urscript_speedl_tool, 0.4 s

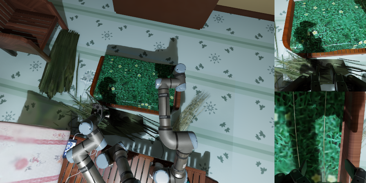R 314 1229 483, 1 100 1, 99 0 -12, 88. L -248 1071 199, 11 88 46, 97 1 -24, 28. Camera 1696, 0 95 31, 100 0 0

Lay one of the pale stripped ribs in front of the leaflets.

speedl(in_tool([-0.002, -0.001, -0.002, 0.00, 0.00, 0.00]), a=5) # right
rq_move(0) # right
speedl(in_tool([0.000, 0.000, 0.000, 0.00, 0.00, 0.00]), a=5) # left
rq_move(171) # left
